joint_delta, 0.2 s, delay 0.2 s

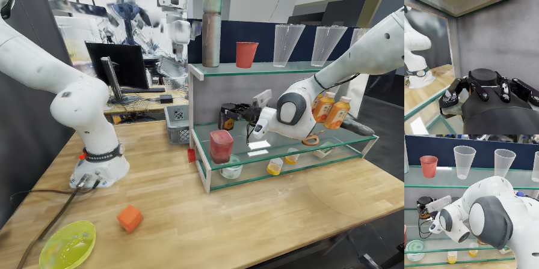R joints 1 49 15 -95 151 131 6, 801 269 244, 83 55 -5, 55 -83 0, 67. Camera 180 577 537, 80 -25 -55, -28 -96 3

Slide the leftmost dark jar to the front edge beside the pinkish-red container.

R466448535432505499484460
